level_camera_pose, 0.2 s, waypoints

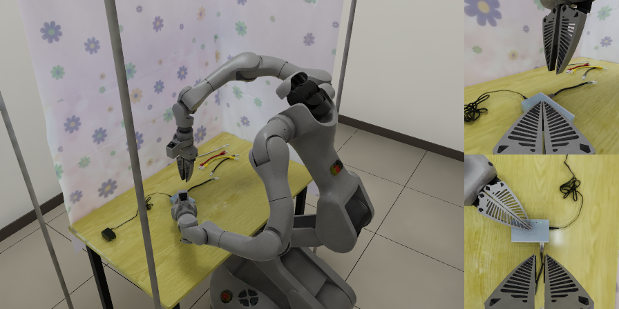R -205 1146 1493, -4 100 -5, -80 0 60, 15. L -221 1202 1416, -20 35 91, 98 0 21, 0. Camera 1241, 0 56 83, 100 0 0
R449786623496600495420500560015 L445801604480535591598500521000

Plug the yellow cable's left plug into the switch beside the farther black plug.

R449786625496600496421499561015 L445803603480537591598500521000
